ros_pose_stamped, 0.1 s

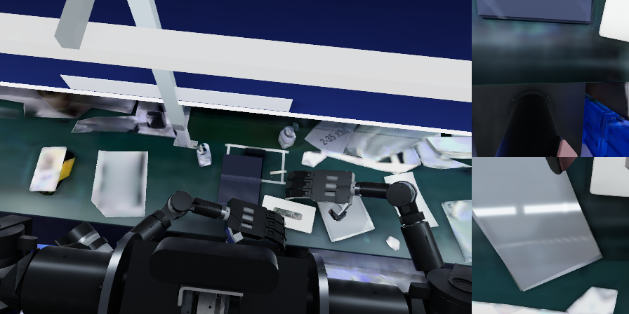R 360 -337 81, -64 34 -69, 76 38 -52, 117, tips -36 85 167, 67 209 225, 64 236 201, 63 256 169. L 183 -63 76, -87 -32 -38, -50 58 65, 117, tips -32 -93 162, 55 -217 211, 50 -242 185, 43 -260 152. Camera 22 -24 1405, 34 2 -94, 11 -99 2
right_pose: {position: {x: 0.3598, y: -0.3374, z: 0.0811}, orientation: {x: -0.553, y: -0.734, z: 0.064, w: 0.389}}
right_gripper: {position: 0.1170}
right_thumb: {thumb_x: -0.0358, thumb_y: 0.0851, thumb_z: 0.1669}
right_index: {index_x: 0.0671, index_y: 0.2086, index_z: 0.2254}
right_middle: {middle_x: 0.0643, middle_y: 0.2364, middle_z: 0.2008}
right_ring: {ring_x: 0.0629, ring_y: 0.2559, ring_z: 0.1688}
left_pose: {position: {x: 0.1834, y: -0.0628, z: 0.0764}, orientation: {x: 0.445, y: -0.701, z: -0.115, w: 0.545}}
left_gripper: {position: 0.1170}
left_thumb: {thumb_x: -0.0322, thumb_y: -0.0929, thumb_z: 0.1621}
left_index: {index_x: 0.0552, index_y: -0.2172, index_z: 0.2109}
left_middle: {middle_x: 0.0497, middle_y: -0.2425, middle_z: 0.1847}
left_ring: {ring_x: 0.0434, ring_y: -0.2596, ring_z: 0.1524}

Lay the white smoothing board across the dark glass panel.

right_pose: {position: {x: 0.3659, y: -0.3138, z: 0.0812}, orientation: {x: -0.544, y: -0.741, z: 0.069, w: 0.388}}
right_gripper: {position: 0.1167}
right_thumb: {thumb_x: -0.0350, thumb_y: 0.0857, thumb_z: 0.1663}
right_index: {index_x: 0.0673, index_y: 0.2084, index_z: 0.2252}
right_ring: {ring_x: 0.0620, ring_y: 0.2557, ring_z: 0.1687}
left_pose: {position: {x: 0.1870, y: -0.0430, z: 0.0763}, orientation: {x: 0.455, y: -0.697, z: -0.106, w: 0.544}}
left_gripper: {position: 0.1168}
left_thumb: {thumb_x: -0.0316, thumb_y: -0.0933, thumb_z: 0.1617}
left_index: {index_x: 0.0555, index_y: -0.2173, index_z: 0.2109}
left_middle: {middle_x: 0.0497, middle_y: -0.2425, middle_z: 0.1848}
